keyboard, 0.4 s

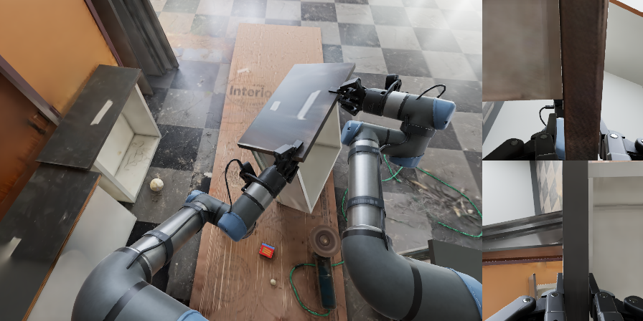R 312 596 603, -68 37 63, 32 93 -19, 21. L 173 604 386, 65 -7 76, -33 -92 20, 35. Camera 1091, 0 87 50, 100 0 0

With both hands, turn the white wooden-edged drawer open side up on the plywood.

R> x21 L> a3 w2 k1 x1
